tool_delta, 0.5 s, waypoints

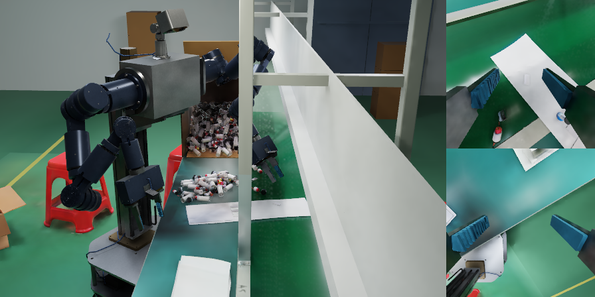R -233 736 1351, 24 96 -15, -55 1 -84, 91. L 209 733 1690, 51 78 -37, -52 -6 -85, 61. Camera 842, 0 34 94, 100 0 0

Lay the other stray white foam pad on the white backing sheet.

R501502499 L413410476543486435499
